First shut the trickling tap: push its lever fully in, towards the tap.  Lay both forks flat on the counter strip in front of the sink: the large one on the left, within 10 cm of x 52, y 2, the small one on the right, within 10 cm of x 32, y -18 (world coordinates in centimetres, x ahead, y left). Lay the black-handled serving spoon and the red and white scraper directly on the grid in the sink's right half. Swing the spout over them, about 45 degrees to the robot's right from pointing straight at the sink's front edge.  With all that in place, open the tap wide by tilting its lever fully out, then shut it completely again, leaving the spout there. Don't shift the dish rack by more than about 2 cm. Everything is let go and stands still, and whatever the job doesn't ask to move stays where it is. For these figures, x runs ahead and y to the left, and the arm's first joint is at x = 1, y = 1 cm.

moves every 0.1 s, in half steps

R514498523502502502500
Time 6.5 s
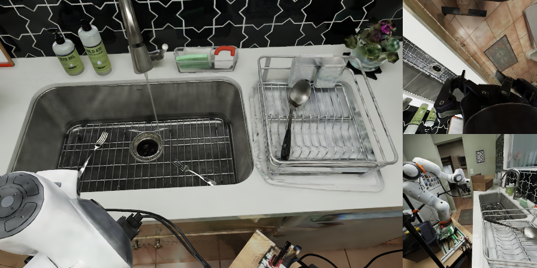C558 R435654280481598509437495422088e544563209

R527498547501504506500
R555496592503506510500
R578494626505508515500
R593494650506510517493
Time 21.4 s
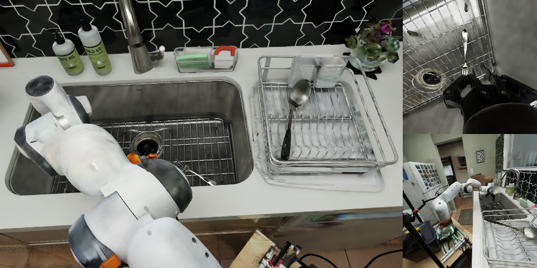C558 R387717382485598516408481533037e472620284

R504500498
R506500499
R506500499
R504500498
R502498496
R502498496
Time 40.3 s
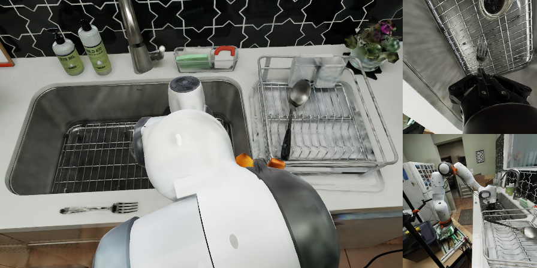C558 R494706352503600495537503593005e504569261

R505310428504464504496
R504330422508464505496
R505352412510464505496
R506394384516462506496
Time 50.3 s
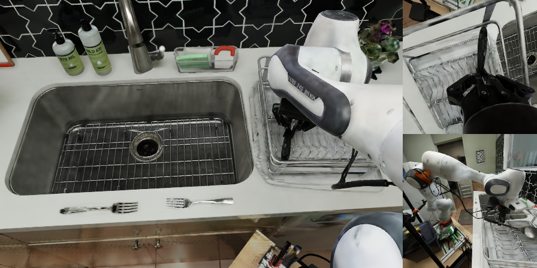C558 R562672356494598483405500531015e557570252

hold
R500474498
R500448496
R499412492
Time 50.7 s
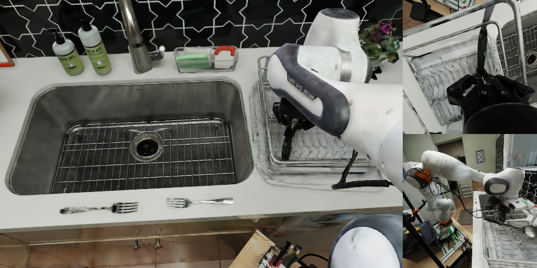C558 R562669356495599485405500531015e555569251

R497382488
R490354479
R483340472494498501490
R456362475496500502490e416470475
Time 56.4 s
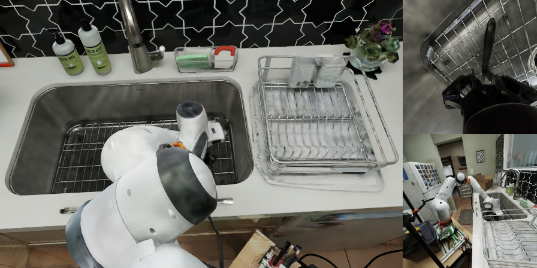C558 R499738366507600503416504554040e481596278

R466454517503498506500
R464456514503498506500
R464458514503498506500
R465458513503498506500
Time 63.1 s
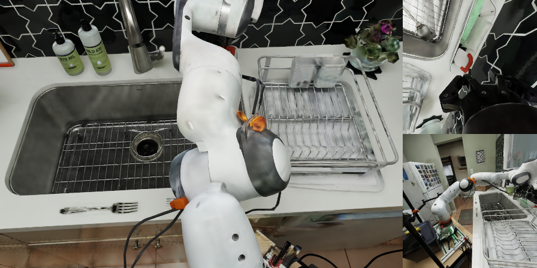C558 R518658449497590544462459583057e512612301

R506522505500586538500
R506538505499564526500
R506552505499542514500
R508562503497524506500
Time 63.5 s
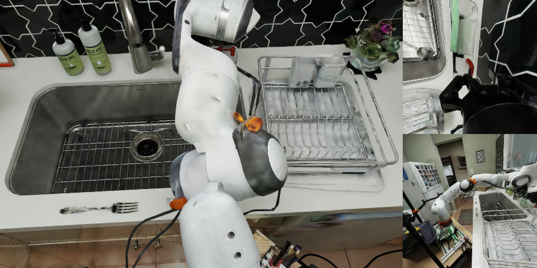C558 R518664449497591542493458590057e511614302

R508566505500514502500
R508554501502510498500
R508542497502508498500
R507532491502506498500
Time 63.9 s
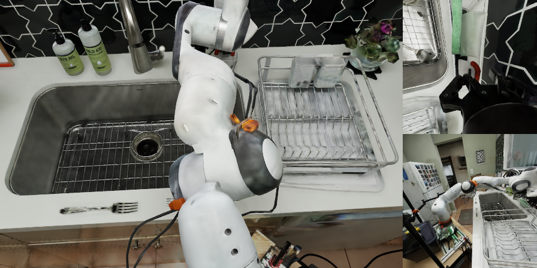C558 R519672449498591541496459591057e510617302

R505526486
R505516488502504498495
R505508488502504498495
R507502489
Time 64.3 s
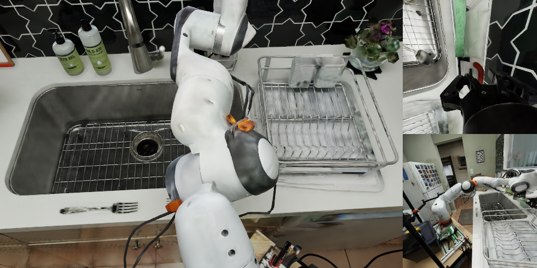C558 R518675449498591541497459591052e509617302

R507502489
R507502489
R507502489
R507502489
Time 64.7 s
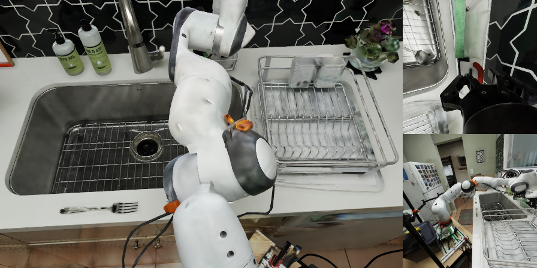C558 R518674449499591542497458590052e507616301

R509504487
R513506489
R513508491
R510506497
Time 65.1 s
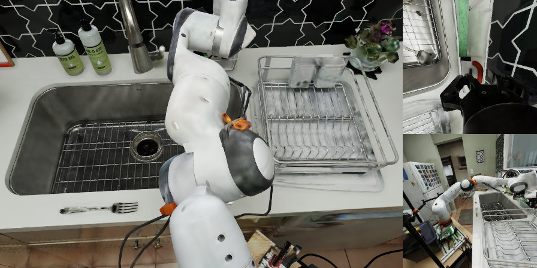C558 R519675447499591542498458591052e506614300

R504504500
R498502502500498500495
R498500502500498500495
R498500502500498500491
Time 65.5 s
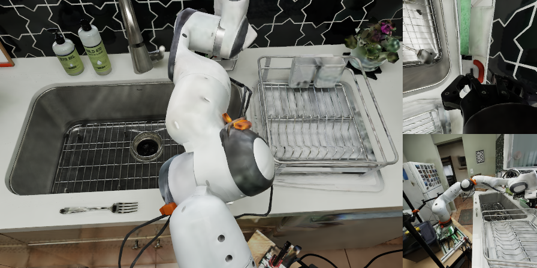C558 R519675447499591542498458591046e506614300

hold
R498500500500500500491
R498500500500500500495
R498498498500500500491
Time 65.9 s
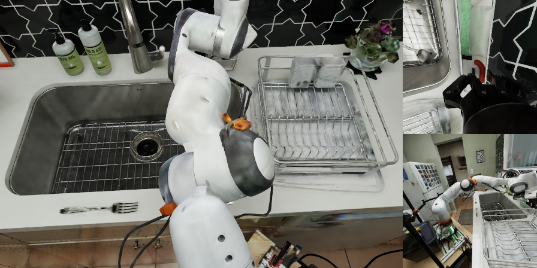C558 R519675447499591542498458591037e506614300

R498500496500500500495
R498498498500500500490
R498500498500500502494
R500504498498500500487
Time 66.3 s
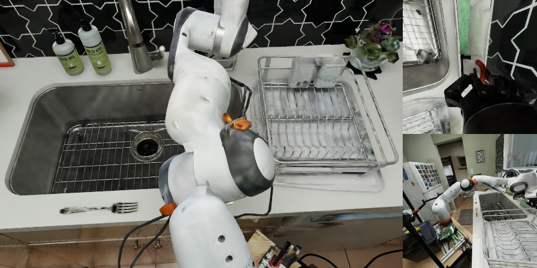C558 R519674447499591542497458591029e506613300

R500506498498500500489
R500506498498500500489
R500506498498500500489
R500506498
R500506498
R500506498
R500506498
R500506498
R500504498
R500504498
R500504498
R500504498
R500504498
R500504498
R500504498
R500504498
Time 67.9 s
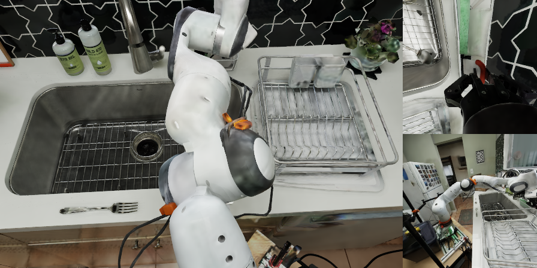C558 R519674447499591542497458591029e506613300

R500504498
R500504500
R500504500
R500504500
R502504500
R502504500
R502504500
R502504500
R502504500
R502504500
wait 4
R501486506
R501468512
R500434516506502501490
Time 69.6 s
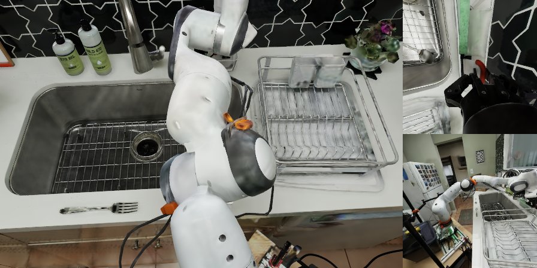C558 R519674446499592540497460592029e507613300

R502398522512502501490
R500358524518500500490
R500328518522500500490
R496332496519488496490
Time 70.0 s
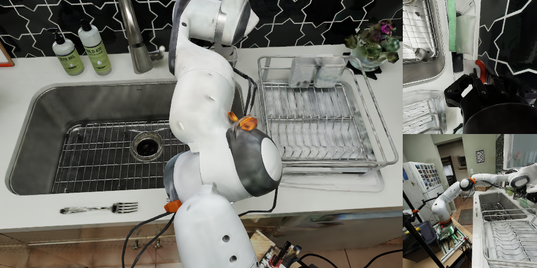C558 R519660449499589546495454589029e508611300

R495350473515478491490
R488394438506454479490
R483434406501436470490
R478462383496422463490
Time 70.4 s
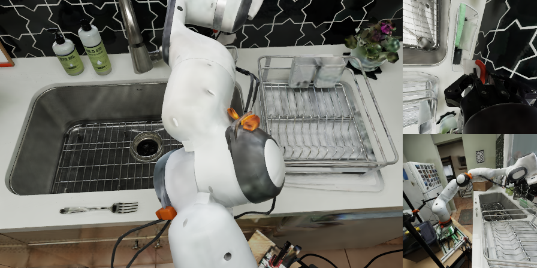C558 R517647444499588547470455584029e506601294

R477476369496416461490
R478482361496414459490
R480484357496412459490
R480500355496412461490e513374373
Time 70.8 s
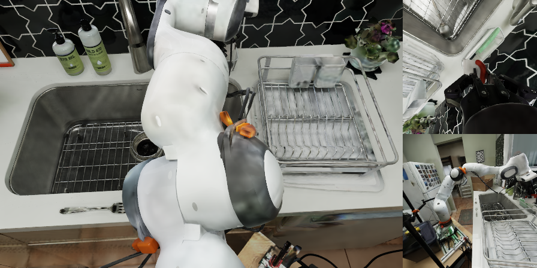C558 R513647428501591540428473564029e500587282

R480512357496412463490e527384376
R478542363499414468490
R473564369501416470490
R470594374503418474490
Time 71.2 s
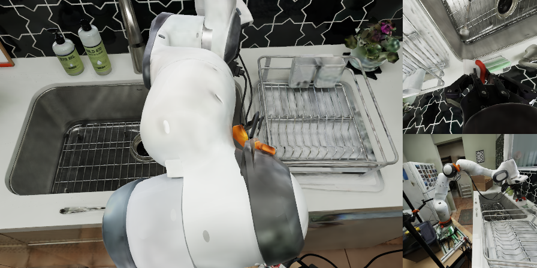C558 R510656411504593536405493529029e501576270

R468616380505420474490
R469626384507422475490
R473628389507424475490
R470624396507428475490
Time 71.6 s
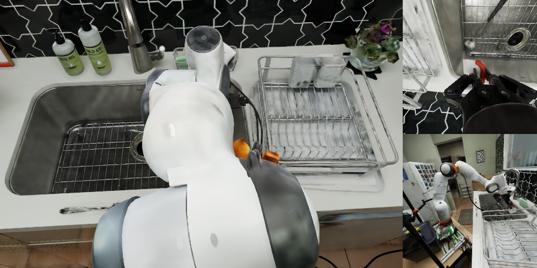C558 R505680395505594534401508490029e501573265

R469618408506430477490
R462602434508442479490
R460590460508454483490
R456576494510468485490
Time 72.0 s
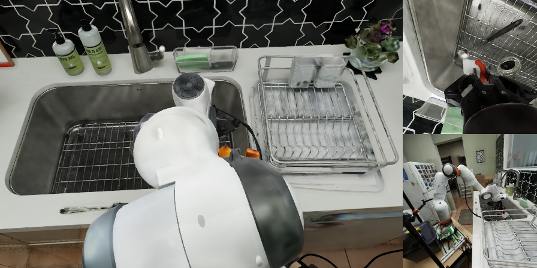C558 R497698383504594533409517463029e499574266

R452568517510478485490
R444562541509488487490
R436558558509494487490
R424554575509498489490
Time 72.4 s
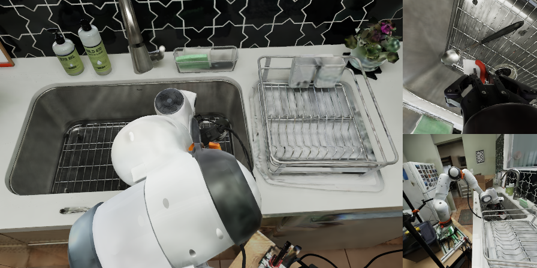C558 R486713382507594532415523453029e490582271

R415556582509504489490
R418556580507506489490
R422556579505506488490
R447544565505506490490e451582529
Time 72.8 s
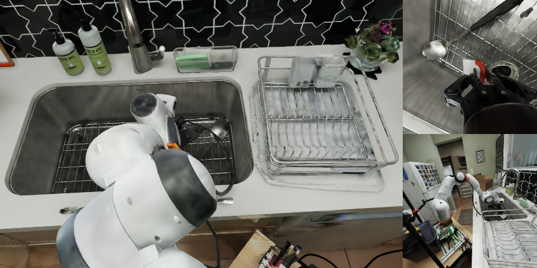C558 R472724387512595530416526452029e480595276

R470534553505506492490
R492526537505504494490
R504520524504504498490
R506516517502504500490
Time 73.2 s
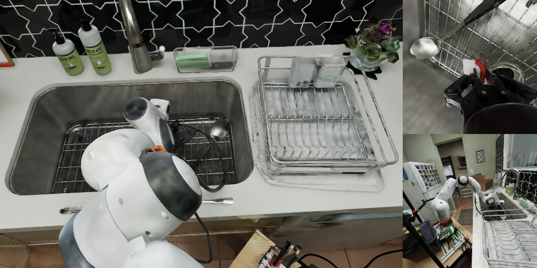C558 R470733388516595528417528452029e476602279

R509512513
R509506515504504500490
R506500517504504502490
R504492521506504503490
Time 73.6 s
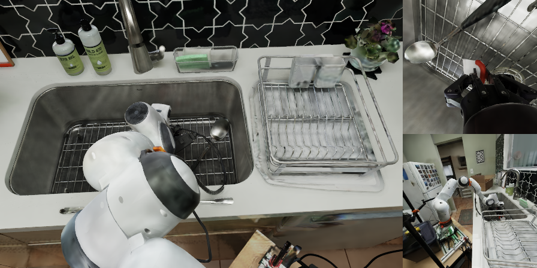C558 R471737386517595526417528451029e475605280

R502486522506504503490
R502486522506504503520
R502486522506504503520
R502486522506504503520
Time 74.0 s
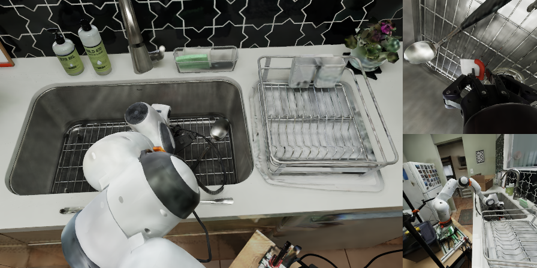C558 R471738386517595526417528451038e475605280

R502482524508504503511
R502480524506504503500
R502482518506502503500
R503488512
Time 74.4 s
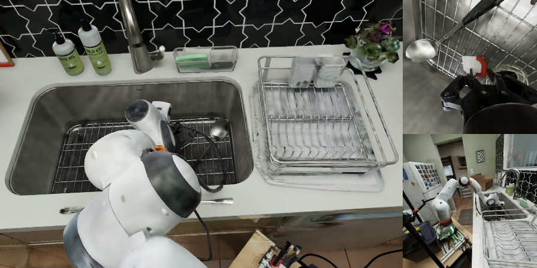C558 R471736389517595527416528453049e476605280

R502492504
R500496500
hold
hold
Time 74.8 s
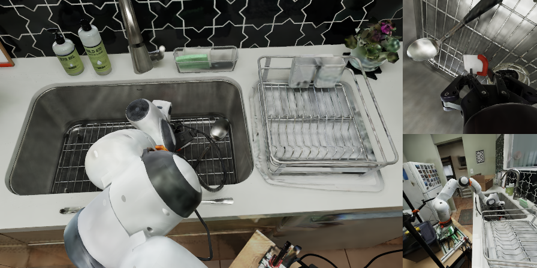C558 R471736390517594528416529453049e476605281

R500498496
R501500494
R501500494
R501500494
R501500494
R501498494
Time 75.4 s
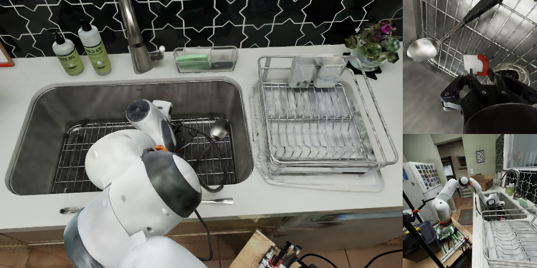C558 R471736390516594529416529454049e476605281

R498498496
R500498498
R500496498
R502496498
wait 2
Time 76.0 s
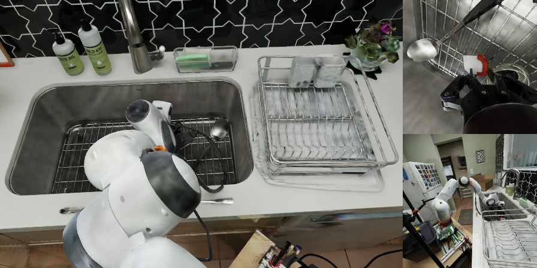C558 R471736389517594529416529454049e475605280

hold
hold
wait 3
R495478512504500500500
R492454521508500503500
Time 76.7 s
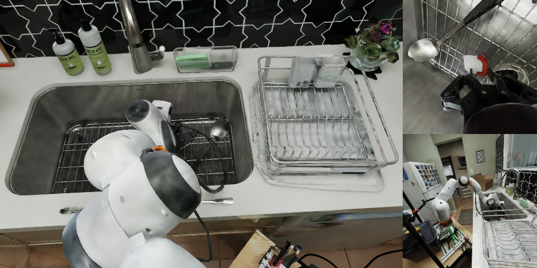C558 R471734390516594529416529454049e476604280

R491428513511510509500
R492412499513518515500
R499402454515540528500
R505398412516558540500
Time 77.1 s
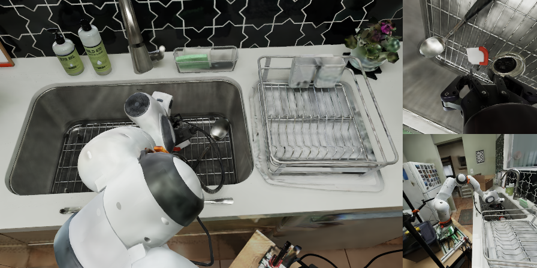C558 R470722391512593535410525465049e477596275

R504392384515570548493
R501386369515574552493
R488374382513572554490
R476366397513568554500
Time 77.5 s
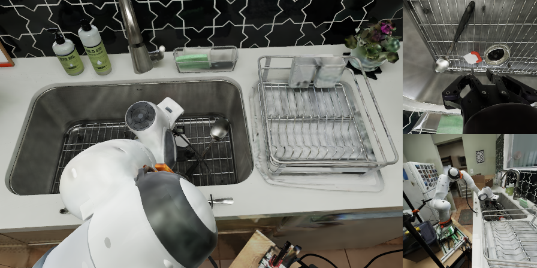C558 R470705376504591542400504501040e481581260

R455354429512562556489
R440346454510558555493
R426338478510556555488
R418334492510554555493
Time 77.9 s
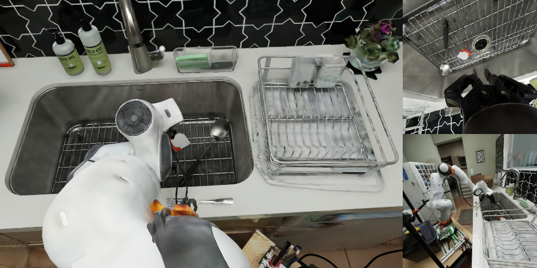C558 R464686370495587548406480526030e488570246

R412334499509550553488
R411332505509550551493
R414328515509548549488
R415318526509546547493e493496435
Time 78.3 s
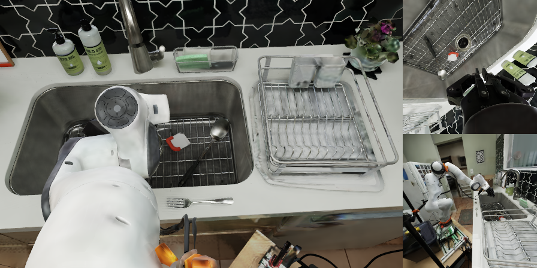C558 R452662369485582555426453549013e492566234

R423308543512542541488e481504446
R434300556513540535493
R453296570511534529491
R464294579512530523500
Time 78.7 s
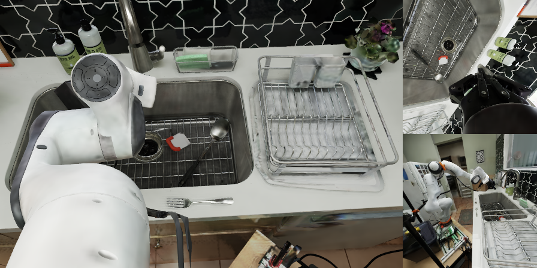C558 R446640375480577561447440559002e492565229

R475296588510524519500
R484298595511520515500
R498328584509516511500
R505356573507512509500
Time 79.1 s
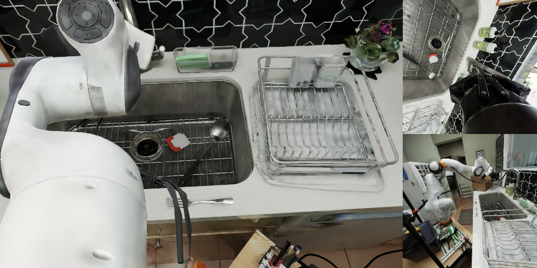C558 R448618387480574565459434562001e491566232

R521398554506508503500
R534428544504504500500
R546448539
R554456540
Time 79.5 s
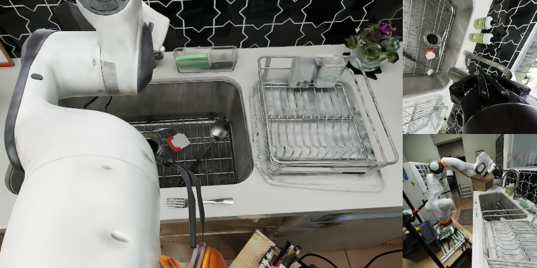C558 R456613393482573566463433564001e493566236

R560458544504496498500
R565460551504494498500
R559460556506494499500
R552456562506494499500
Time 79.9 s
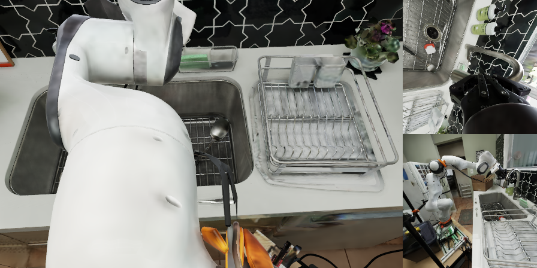C558 R467615398482574565463434565001e497565240

R540450560508494499500
R532448560508494497500
R514448544508494497500
R499448532508496497500
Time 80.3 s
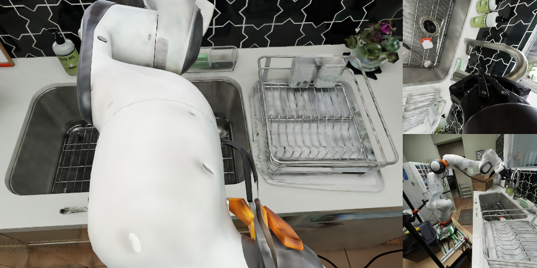C558 R476614404481574565463433565001e501565246

R486450521508496499500
R480454516506496499500
R480456514506496499500
R480458514506496499500
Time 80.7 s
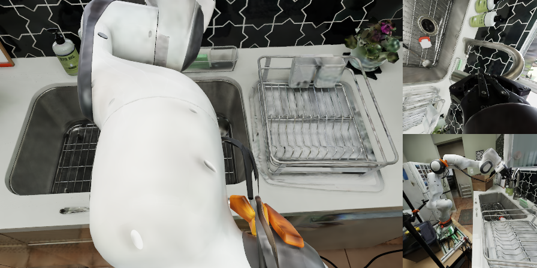C558 R475612406481573566462432563001e501565246

R485464511504496498500
R489476507
R496492502
hold
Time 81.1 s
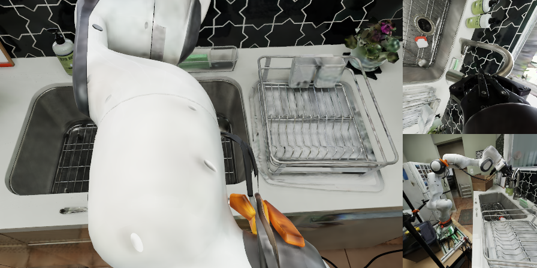C558 R474608407480571567461431561001e501565247

R500506500
R502506500
R502504500
hold
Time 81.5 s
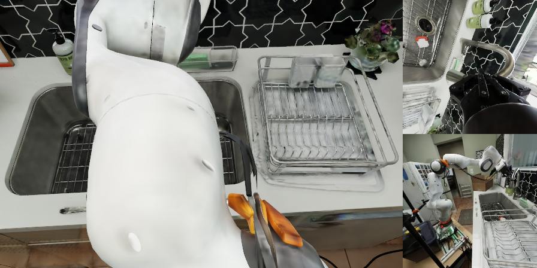C558 R474608407480572567461432562001e501565247

hold
hold
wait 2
R485494484
R471490469500502498500
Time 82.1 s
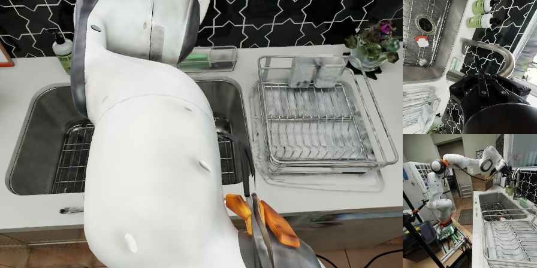C558 R473608406480572567460432562001e500565246

R457504466503510492500
R451526467505520486500
R457574492511538469514
R464608516517556453508
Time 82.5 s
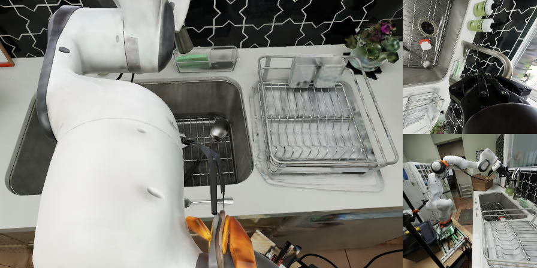C558 R465611402489573568462434565007e491569243

R470632539524570440527
R474646556529578429517
R479648566532578425540
R479646572532578421530
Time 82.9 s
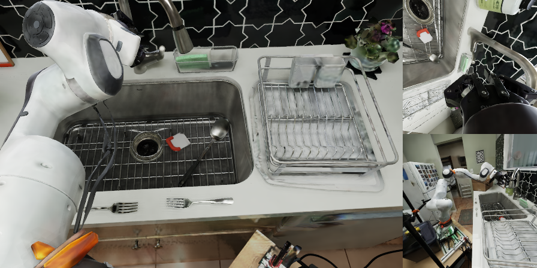C558 R460632405532566568469440573035e463592245

R489622573529562433540
R497592572526544446532
R517554572520526466530
R529518567514514481521
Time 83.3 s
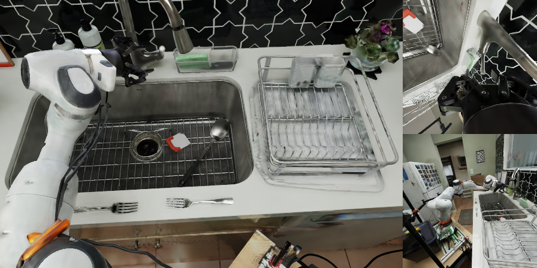C558 R461653414562547562469442575073e451623257

R536492562511508493511
R537484556508504499500
R528484543508502501500
R517490534506500501500
